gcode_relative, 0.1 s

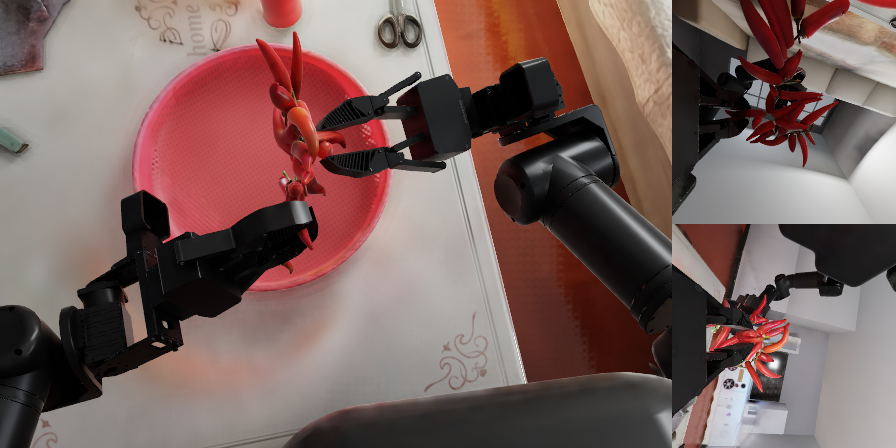R 380 -5 318, -14 95 27, 97 8 21, 24. L 306 37 328, 22 -92 33, 26 38 89, 11. Camera 151 33 971, 22 -4 -97, -19 -98 0

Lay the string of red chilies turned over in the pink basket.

T1 G91 G1 X0.0 Y0.0 Z0.0 A0.0 B0.0 C0.0 S0.0
T2 G91 G1 X-0.8 Y-1.0 Z0.9 A-0.3 B0.0 C-0.1 S0.0
